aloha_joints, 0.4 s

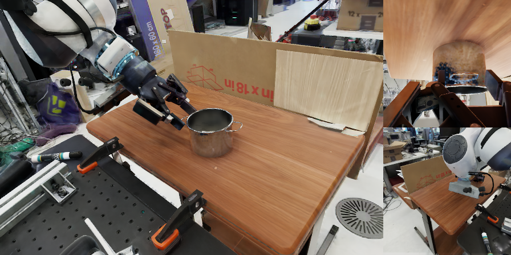R joints 25 24 -2 -135 -71 126 154, 476 27 62, 26 -72 -64, 94 34 0, 55. Camera 174 -361 358, 53 65 -55, 72 -68 -12
[0.435, 0.418, -0.041, -2.354, -1.240, 2.197, 2.686, 0.63]

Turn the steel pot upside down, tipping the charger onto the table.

[0.451, 0.426, -0.055, -2.351, -1.240, 2.201, 2.688, 0.00]
